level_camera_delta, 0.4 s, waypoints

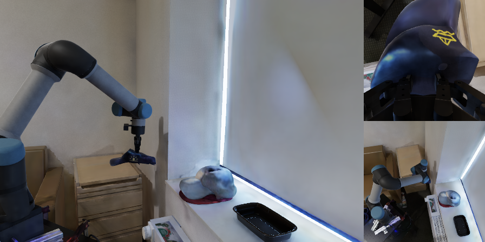R -245 355 1293, -5 100 -2, -21 1 98, 33. Camera 548, 0 13 99, 100 -2 0

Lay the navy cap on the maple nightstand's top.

R409519602506500504468
